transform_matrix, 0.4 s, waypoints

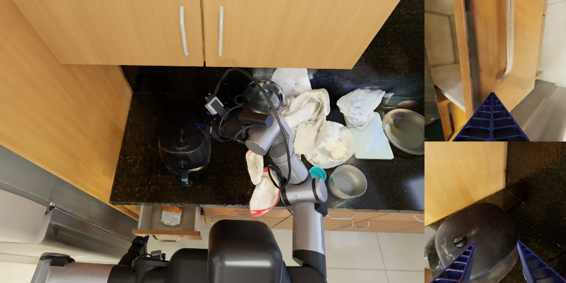R 534 89 345, 49 72 -49, 83 -56 0, 60. L 159 345 -98, 65 -17 -74, -75 0 -66, 0. Camera 57 36 1122, 44 2 -90, 3 -100 -1
right matrix: 0.279 0.825 0.491 0.534 0.405 -0.565 0.719 0.089 0.871 -0.002 -0.492 0.345; gripper: 0.060
left matrix: -0.113 -0.750 0.651 0.159 -0.985 0.001 -0.170 0.345 0.127 -0.661 -0.739 -0.098; gripper: 0.000

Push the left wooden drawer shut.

right matrix: 0.272 0.826 0.494 0.534 0.400 -0.564 0.722 0.089 0.875 0.001 -0.484 0.346
left matrix: -0.118 -0.740 0.662 0.190 -0.985 0.004 -0.170 0.344 0.123 -0.672 -0.730 -0.096
